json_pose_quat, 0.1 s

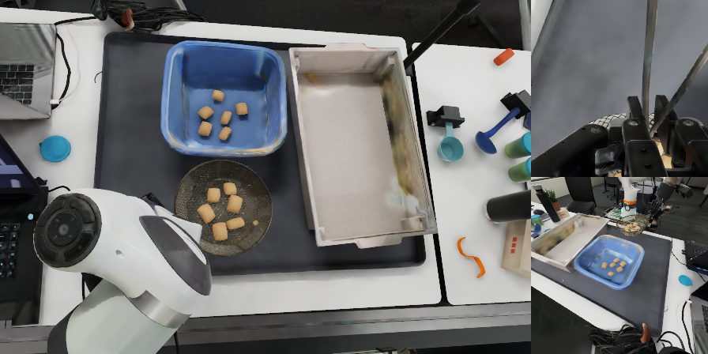R 358 266 171, 7 -17 -98, 89 45 -2, 14. Camera 299 200 855, 23 -16 -96, -3 -99 16
{"arm": {"position": [0.358, 0.266, 0.171], "rotation": [0.073, 0.523, 0.847, -0.056], "gripper": 0.014}}

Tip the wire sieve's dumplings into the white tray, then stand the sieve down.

{"arm": {"position": [0.359, 0.208, 0.212], "rotation": [0.086, 0.432, 0.897, -0.042], "gripper": 0.000}}
